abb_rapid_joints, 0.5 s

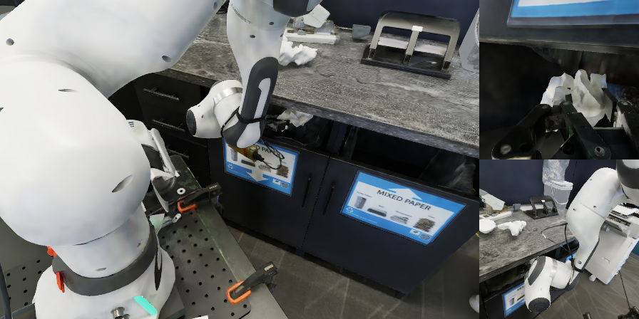R joints 14 57 25 -119 -149 106 144, 556 329 -134, 93 4 -36, -13 97 -22, 39. Camera 55 -263 436, 35 62 -70, 87 -49 0
MoveAbsJ [14.0,56.9,24.8,-118.6,-149.0,106.5,143.6], vmax, fine, tool0;
g_MoveTo 38.7;

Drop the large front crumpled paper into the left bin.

MoveAbsJ [15.9,57.1,23.0,-117.9,-151.4,106.2,146.5], vmax, fine, tool0;
g_MoveTo 0.0;
